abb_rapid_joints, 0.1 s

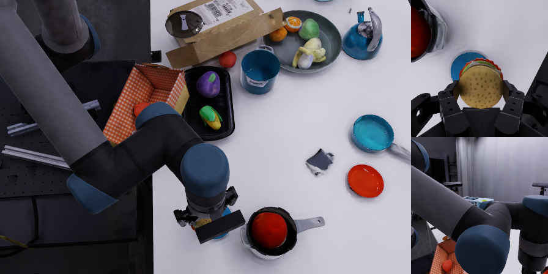R joints -234 -69 97 -118 -90 16, 459 -407 115, 0 0 -100, -94 -34 0, 60. Camera 450 -618 926, 2 45 -89, 100 -6 -1
MoveAbsJ [-234.2,-68.7,97.2,-118.5,-90.1,15.8], vmax, fine, tool0;
g_MoveTo 59.7;

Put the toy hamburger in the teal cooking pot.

MoveAbsJ [-233.2,-68.8,97.0,-118.2,-90.1,15.6], vmax, fine, tool0;
g_MoveTo 19.5;
